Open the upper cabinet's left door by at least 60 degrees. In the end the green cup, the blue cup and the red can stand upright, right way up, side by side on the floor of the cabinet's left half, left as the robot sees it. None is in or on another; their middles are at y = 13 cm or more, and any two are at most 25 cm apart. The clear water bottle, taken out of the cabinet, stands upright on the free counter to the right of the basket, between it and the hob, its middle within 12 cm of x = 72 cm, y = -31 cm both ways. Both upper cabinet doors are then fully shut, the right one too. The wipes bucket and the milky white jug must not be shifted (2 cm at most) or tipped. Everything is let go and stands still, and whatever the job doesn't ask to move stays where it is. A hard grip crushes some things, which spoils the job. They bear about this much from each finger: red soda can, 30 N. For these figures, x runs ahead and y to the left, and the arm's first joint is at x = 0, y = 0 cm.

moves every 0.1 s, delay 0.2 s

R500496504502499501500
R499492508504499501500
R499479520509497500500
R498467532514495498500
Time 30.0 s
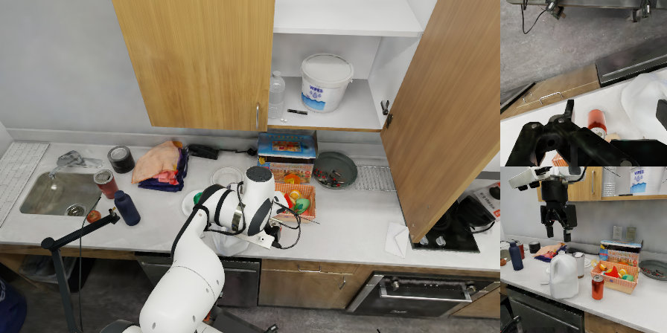C550 R507752375500600495408502539087e456667271

R497451547520493496500
R495440557524492494500
R494432562527491494500
R494429565527491493500
R494428565528491493500
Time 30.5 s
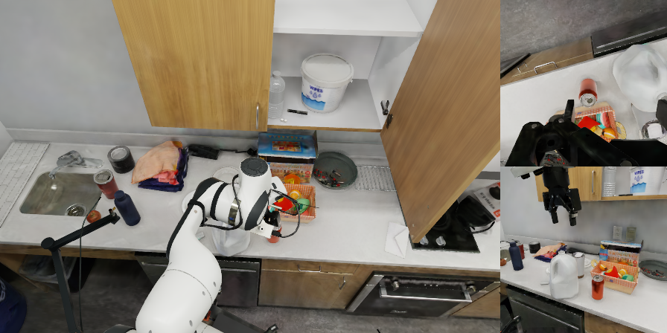C550 R507737390506598516406500533087e456667269

R495429566528492494500
R495430566528492494500
R495430567527493494500
R496431568527493494500
R496432569526493495500
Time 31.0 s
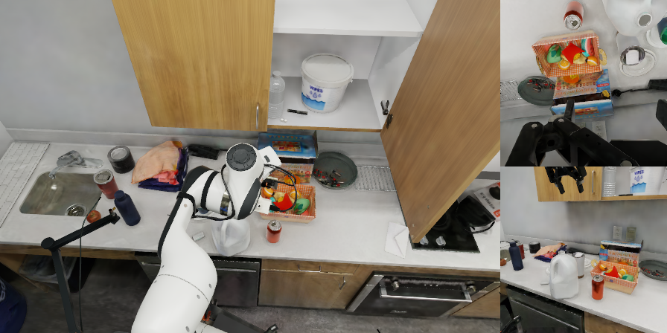C550 R505711413512586550403499524087e458667269

R497437565524494495500
R498442561522495496500
R499451552519495496500
R499458545516496497500
R500469534512497498500
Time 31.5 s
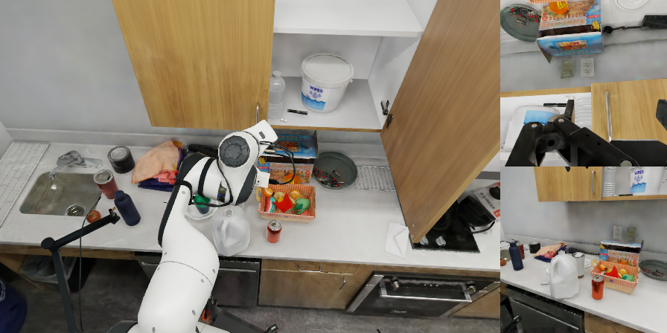C550 R504689434513566574402499519087e461665274

R500476526509497498500
R501484517506498499500
R501488512504498499500
R501491508503498499500
R501492507503498499500
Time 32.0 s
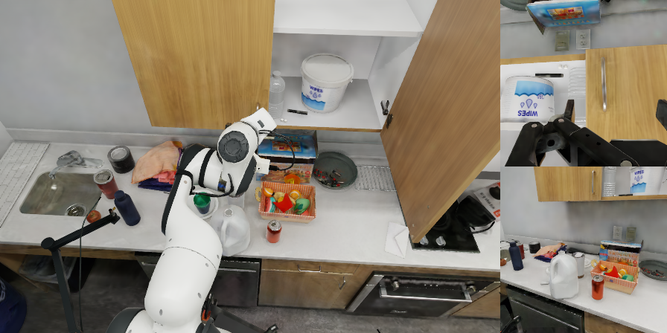C550 R503682441513559579401500517087e463664279

R500492506503498499500
R500493506503498500500
R501495505
R501497504
R501498502
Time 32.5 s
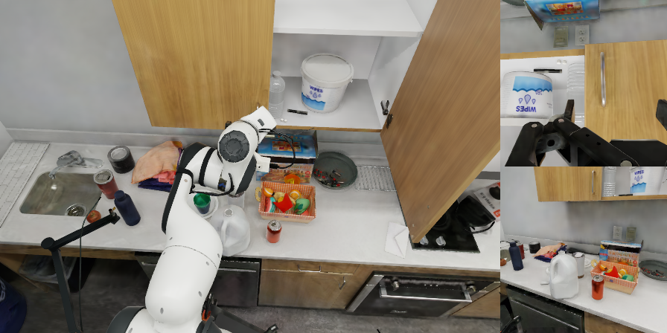C550 R503681442513558581401500516087e463664279

hold
hold
hold
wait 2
R501504504500501500460
R501508510500501500460
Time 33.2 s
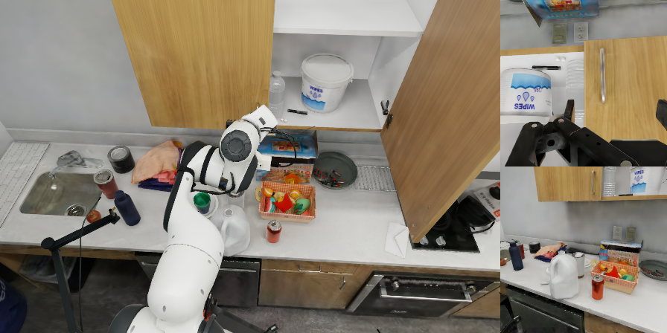C550 R504680443512557581401499515087e464664281

R503520525500501500460
R505531540499500500464
R506540552499500500473
R508543560500500500481
R508538558500500500491
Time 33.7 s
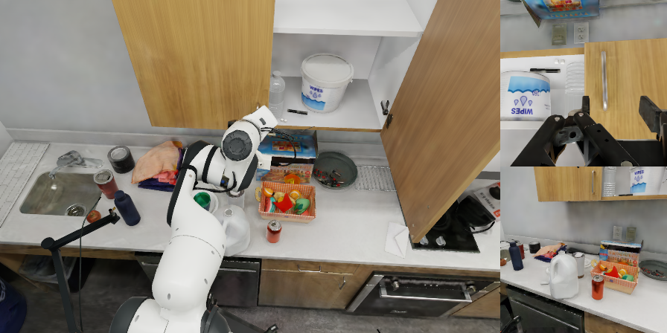C550 R505687451512557581401500515049e466663288

R508532553
R506521540
R504511529
R502503516
R501498508
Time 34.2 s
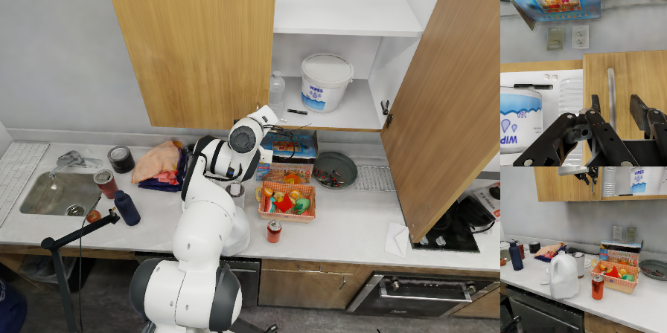C550 R507701468512558581401500515039e470663304

R500496503501500500461
R499496501501500500461
R499498500500500500463
R499499500500500500473
R499499500500500500481
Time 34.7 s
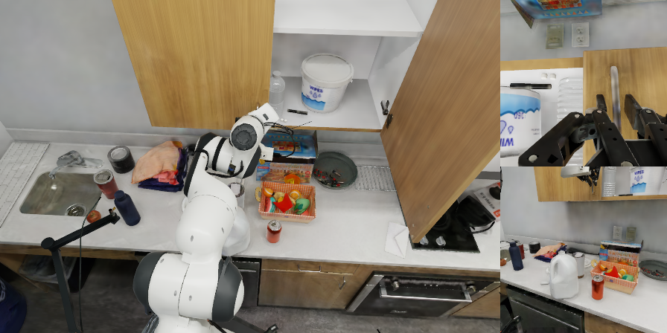C550 R508701470512557581401500515018e470663307

R499499500500500500490
R499499500500500500491
R499499493500501500491
R498499487
R495499471500502500491
R493499455500503500491
R489499437500505500491
R485499423500505500491
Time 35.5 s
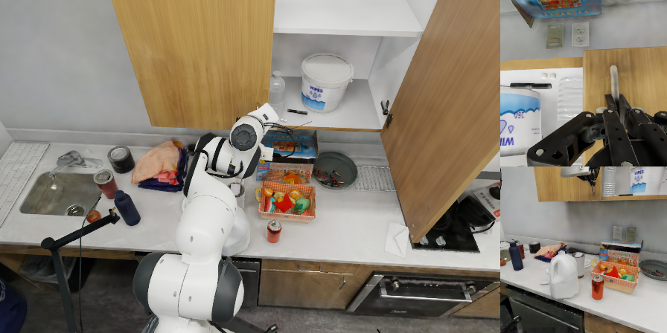C550 R507700468513557581401500516009e469663303

R479499415500506499491
R475499412500506499491
R470499413500507499491
R467499415500507499491
R463499418499506498491
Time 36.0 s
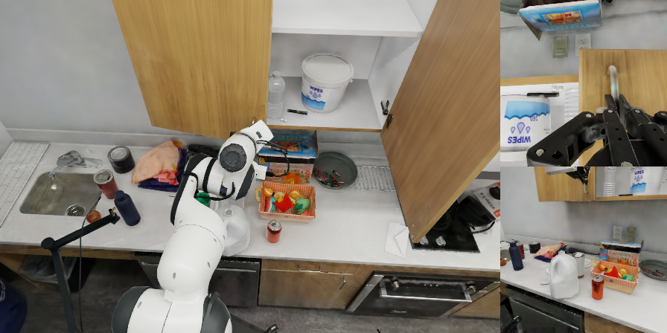C550 R502700446516557580402498521009e463664284

R459499420499506498491
R455499423499507498490
R452499426500507498490
R449499430500507498490
R447499433500507498490
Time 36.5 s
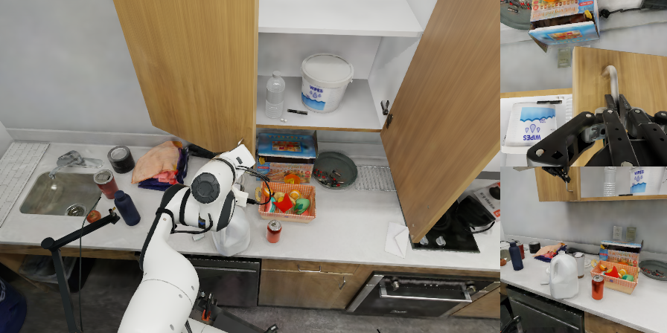C550 R489700423520558579403498526009e451673260

R445499438501507498490
R443499442501507498490
R441498446502507498491
R440498450502507499491
R439498454502508499491
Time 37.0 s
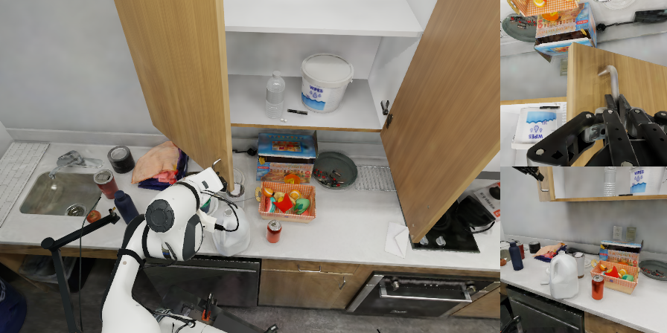C550 R470700403525559577405500531009e441690240

R438498458502508499491
R438498463502508500491
R438499467502509500491
R439499472501509500491
R439499476501510500491
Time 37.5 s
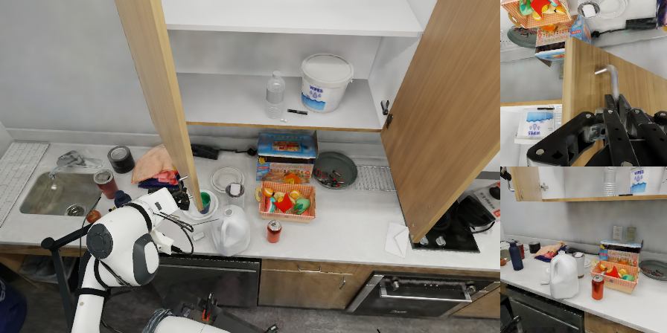C550 R446700389530558576407500537009e437706229

R439499480500510500491
R439499483500511500491
R442499488499511500491
R446499491499512500490
R455499494498512500491
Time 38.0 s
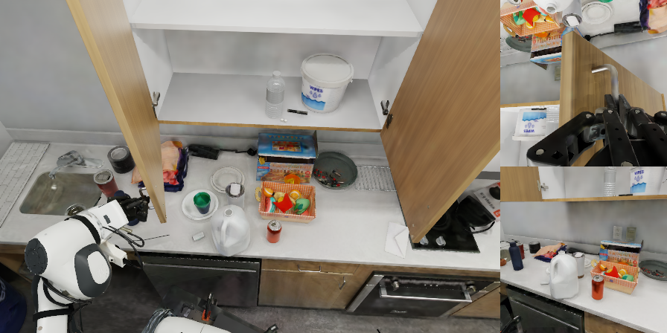C550 R420700383534556576409499541009e432712229

R462499496498511500491
R474499497498509500491
R483499497499508501491
R493499497499507501491
R499499497499506501491
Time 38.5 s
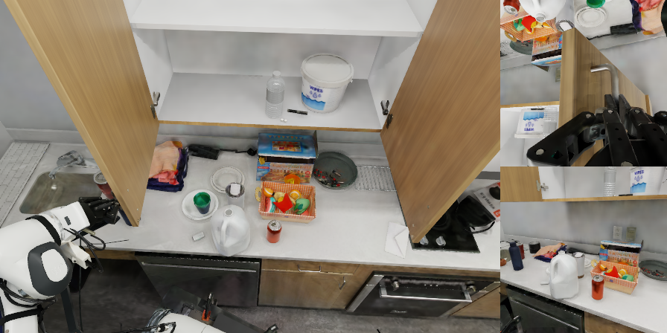C550 R404700382539556573412500547009e425712233

R502499496499506501491
R504499496499506501491
R504499496499506500491
R504499496499506500491
R505499496500506500491
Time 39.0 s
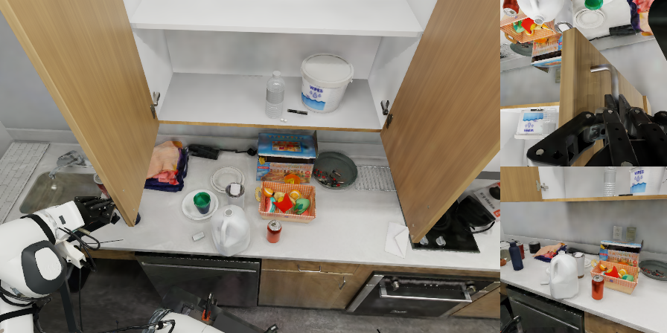C550 R403700382539557573412500547009e424711234

R505499496500505500491
R506499496500505500491
R506499496500505500491
R506499496500505500514
R506499496500505500513
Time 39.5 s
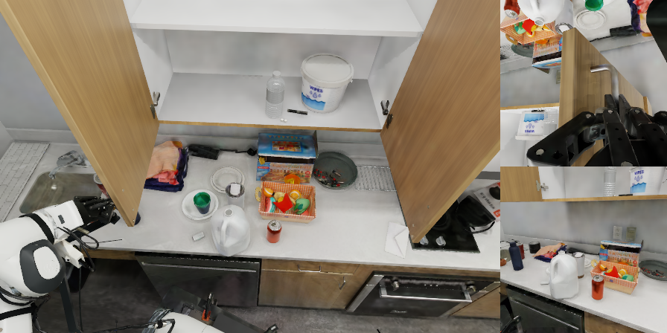C550 R402700382539557572412500548009e424711234

R504498492499505501513
R504498488498505501505
R499496478495504502500
R494494468493503503500
R497491456490500505500
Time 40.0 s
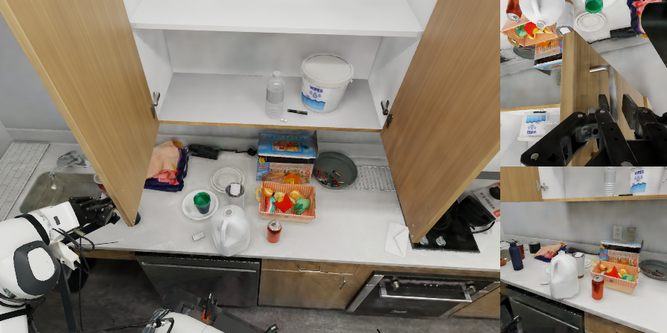C550 R401699379539559571413500549022e425711233

R501489450488498507500
R518488448486496508500
R533487450484493508500
R545489467487492505500
R553491482489491503500
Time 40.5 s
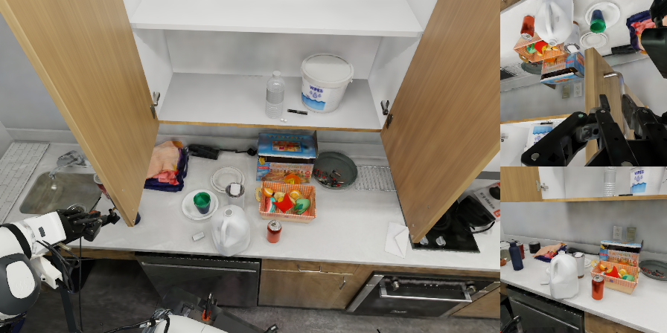C550 R403691358531571563411498546021e434708230

R563494502494492500500
R571496514496493498500
R577496523499494497500
R578494528501494496500
R578493537503496496500
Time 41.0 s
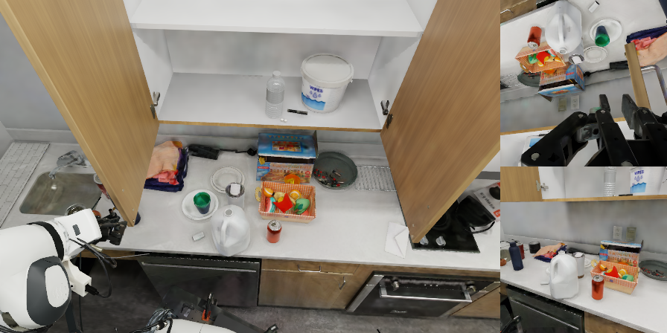C550 R423685356523576561408498539021e444706227

R577492543503499496500
R572493554503501496540
R568493562502503496540
R563493571502505496540
R559493577501506496540
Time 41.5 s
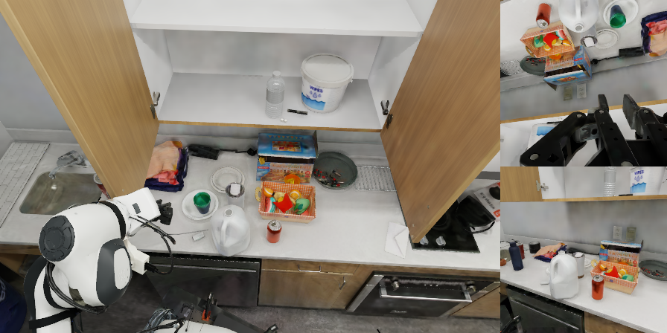C550 R450679369523573565407497537032e447699230

R556492580501505496540
R553490581501503496538
R552487582501501496529
R551487582501500496521
R551487582501498496513
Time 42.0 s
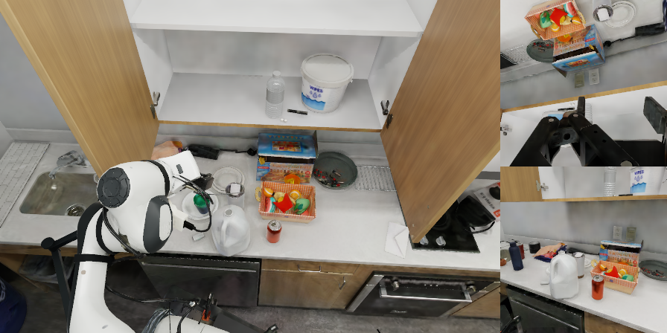C550 R469676395528570565410497543075e445684245

R551487582501497496500
R550487582501496496500
R550486582501496496500
R549486583502495496500
R549486583502494496500
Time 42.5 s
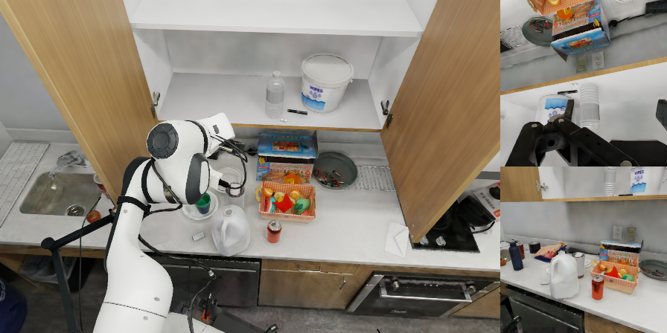C550 R487671422528569567409497541087e451670267

R549486584502493496500
R549486584502493496500
R546486581502492496500
R543486578502492497500
R535487568503492497500
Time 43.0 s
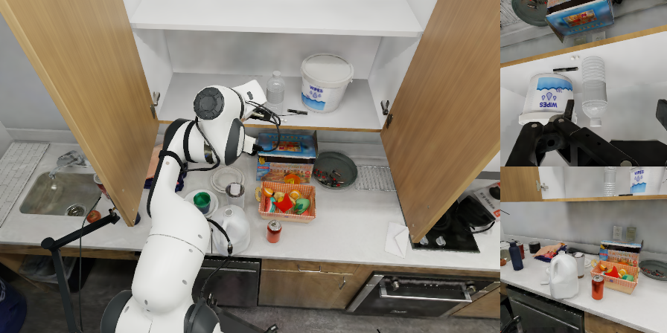C550 R506667448525567570407498536087e462663292

R528488559503493498500
R519491545503494498500
R512492533502495499500
R505494521501496499500
R501496512501497499500
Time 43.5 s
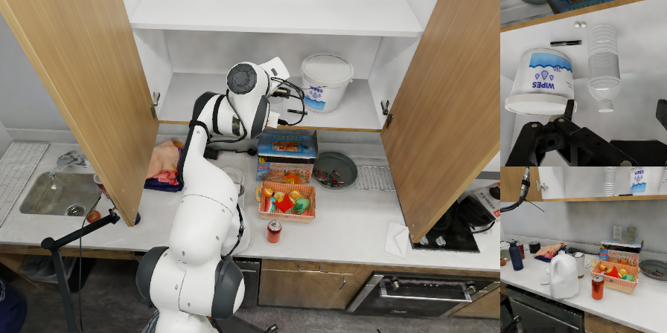C550 R517664466522565573405499530087e471664310

R498498506
R497500503
R496502502
R496503502
R496504502
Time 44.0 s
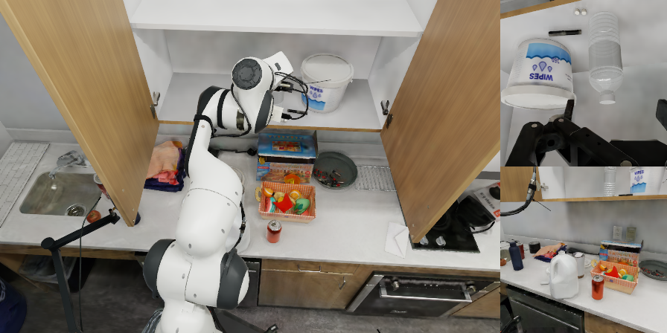C550 R518662469522564574404499529087e473665314

R497503502
R497502501
R497501500
R498500500
hold
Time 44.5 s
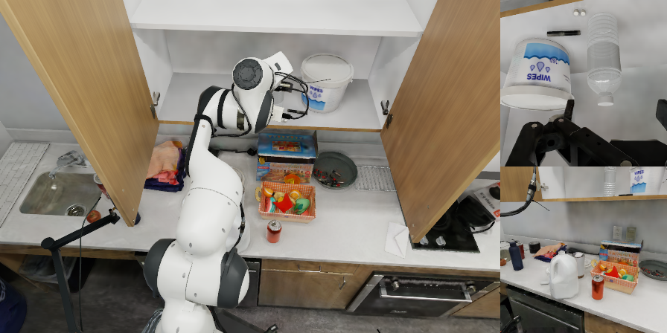C550 R518663469521564574404500528087e473665314

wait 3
R501505504
R502509509
R505523523
R509535536500499500500
R512542547
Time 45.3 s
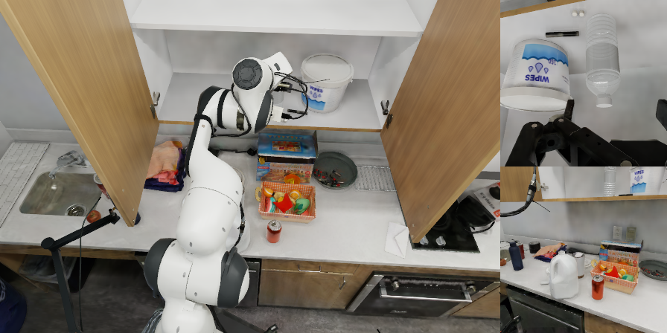C550 R517665471521565573404500527087e474666317

R515544554502498499500
R515538553503498498500
R515531549503498498500
R513524544503498498500
R512520541503499498500
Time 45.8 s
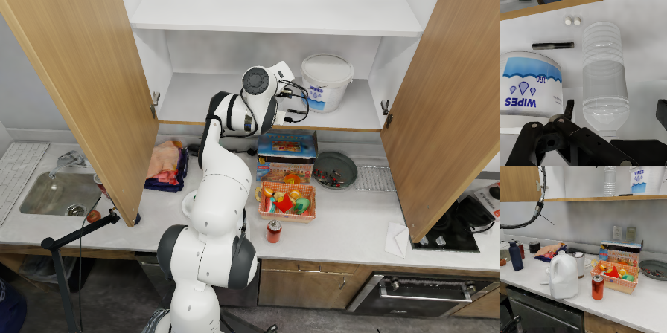C550 R521683486518566573403499525087e478670327

R510513534503499498500
R509508528503499498500
R507502520503500497500
R505497513503500497500
R503494509503500497500
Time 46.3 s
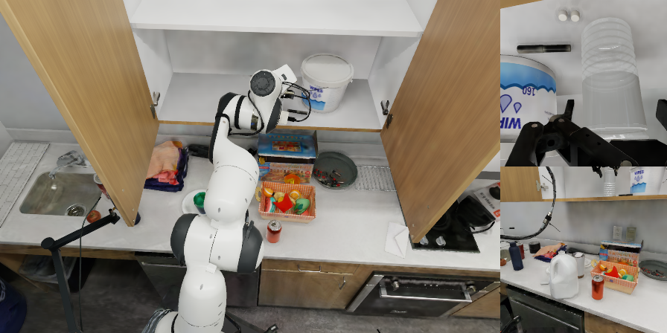C550 R524691495516567573403498524087e482675336

R503494506503500497500
R503494505502501497500
R503496505502501498500
R503497504
R502499504
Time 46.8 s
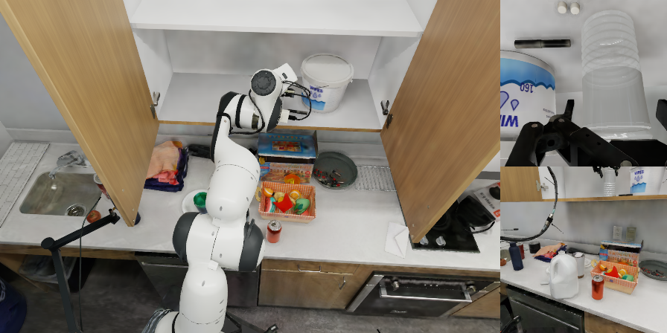C550 R524690497517565574403499523087e482676338

R502500502
hold
hold
hold
hold
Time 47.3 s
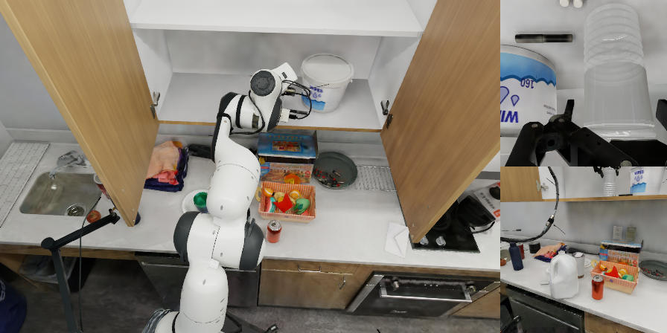C550 R525690498518564574403500524087e483677339

hold
hold
hold
R500500499500500500461
R500501499500500500460
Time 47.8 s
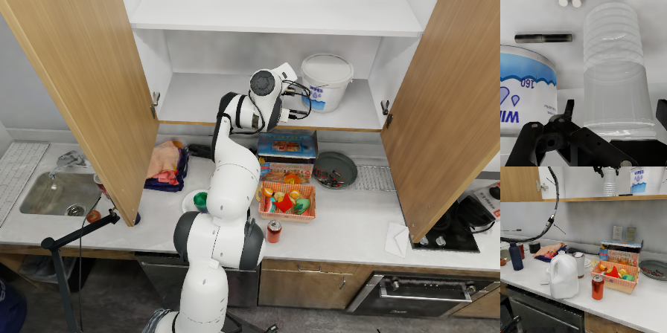C550 R525689498518564574403499524087e483677339

R500501499500500500463
R500501499500500500472
R500494498500500500481
R500488498500500500482
R500480486500500500482
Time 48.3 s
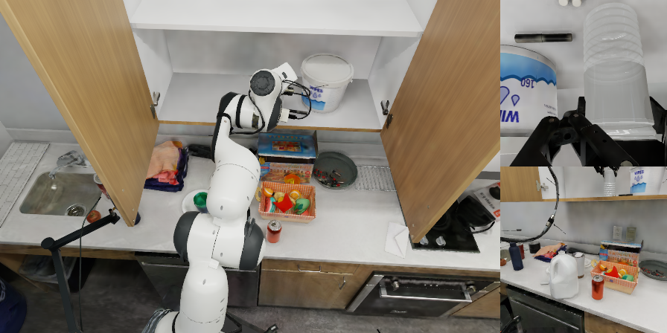C550 R525689498518564575403499524065e483677338

R500474474499501500482
R499479450498503500490
R500486427497504500490
R499495407496506501490
R499501395497506501490
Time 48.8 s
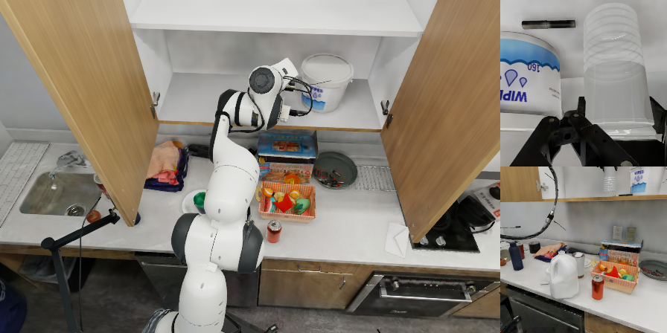C550 R525681492520562576403500526065e480673331

R502510390498508502490
R505520389498508502490
R515536396499510502490
R523548405500510502490
R533562423500511502490
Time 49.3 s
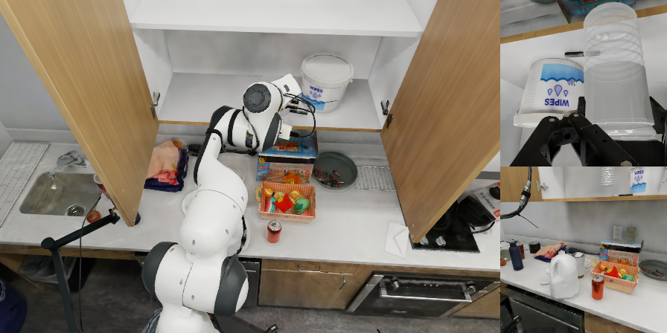C550 R529680461527564572406501535065e471664308

R539570438500511502490
R544575454501510502490
R546575464501510501490
R548573469501509501490
R549571472501509501490
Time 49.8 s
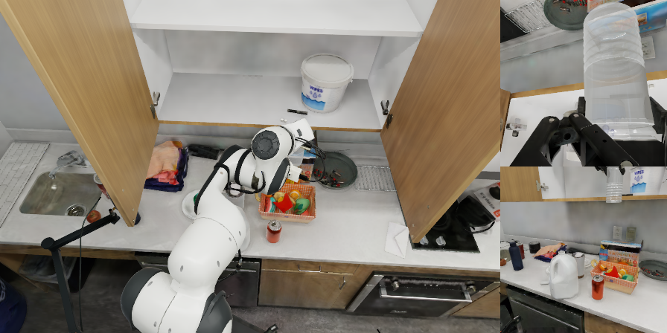C550 R544703440536564567412501547065e467662295

R551570475501509500490
R552570476500509500490
R553571478500509500490
R554570479500509499490
R555570482500509499490
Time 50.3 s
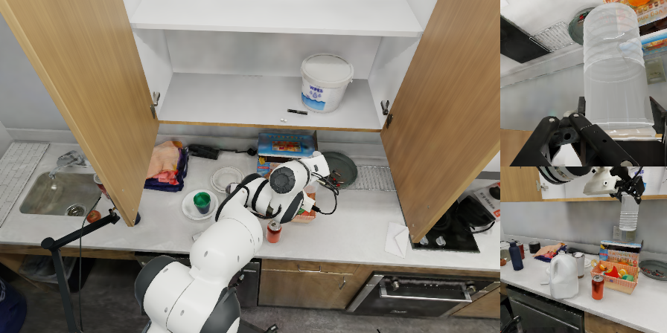C550 R562729431543565563418499557065e473663301

R556571484500509499490
R556572489500509499490
R556572493500508499490
R558572499501507500490
R560571505501507500490
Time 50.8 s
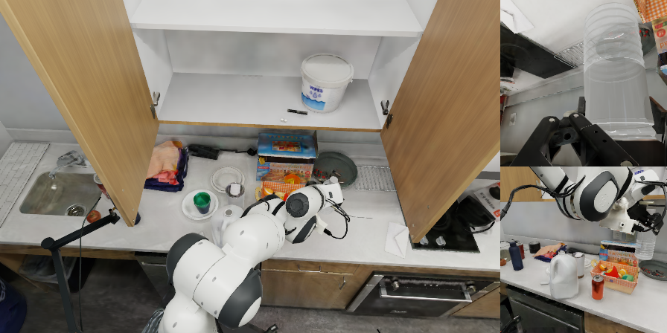C550 R580755424550565557425500566065e485668315

R562571511501506499490
R562571516501505499490
R560572519502505499490
R560571520502504499490
R553568517502504499490
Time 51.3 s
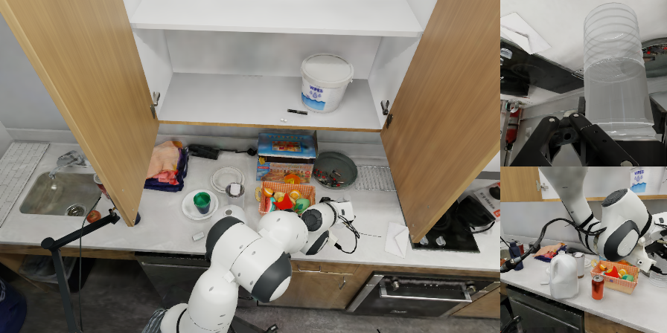C550 R599782425553566553429500571065e503681331

R545565516502503498490
R534557513502502498490
R525550510
R519542507
R515536504
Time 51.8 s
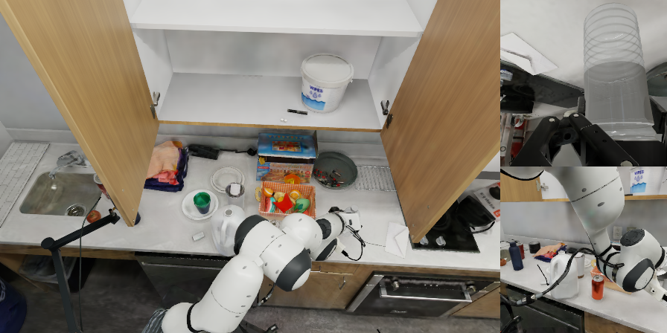C550 R611806429555566552432500573065e516699342

R513527502
R511520501
R510511500
R509504500
R508503498
